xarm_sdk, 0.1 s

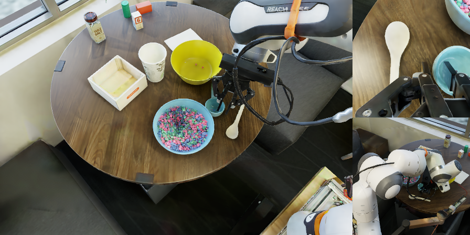R 443 -12 32, -21 52 -82, 89 45 6, 24. Camera 264 332 666, 35 -30 -89, -64 -77 0
arm.set_servo_cartesian([443.3, -12.2, 31.8, 175.9, -34.2, 119.2])
arm.set_gripper_position(231)

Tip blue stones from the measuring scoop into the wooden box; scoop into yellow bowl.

arm.set_servo_cartesian([442.7, -12.0, 32.8, 175.7, -34.2, 119.7])
arm.set_gripper_position(234)
